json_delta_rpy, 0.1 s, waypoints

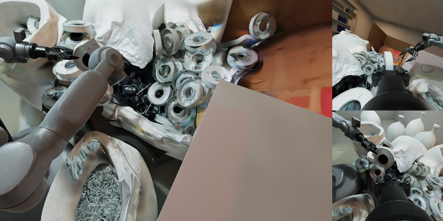R 510 -270 383, 30 51 -81, 95 -27 19, 82. L 484 -76 348, 61 -78 -13, -70 -60 39, 34. Camera 226 -805 1119, 35 29 -89, 64 -77 0

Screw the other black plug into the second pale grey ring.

{"right": {"position": {"x": -2.7, "y": -0.2, "z": -2.8}, "rotation": {"roll": 0.0, "pitch": 0.8, "yaw": -0.6}}, "left": {"position": {"x": -25.9, "y": 42.0, "z": 9.3}, "rotation": {"roll": 23.5, "pitch": -24.5, "yaw": -3.4}, "grip": 0.00}}
